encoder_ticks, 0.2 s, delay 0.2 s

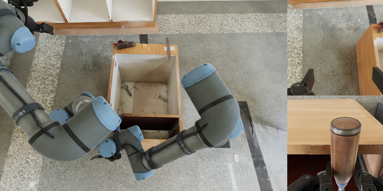R joints 24 -118 -105 -55 72 -65, -26 155 21, 34 -1 -94, 1 100 -1, 35. L joints -44 -55 -111 -84 70 40, 377 495 423, 47 -1 -88, 1 -100 2, 88. Camera -214 10 1065, 40 0 -92, 2 -100 1
2321,707,848,1417,2869,1309,35,1542,1426,785,1087,2846,2508,88

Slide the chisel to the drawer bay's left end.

2323,709,840,1429,2866,1305,56,1542,1426,785,1087,2846,2508,88
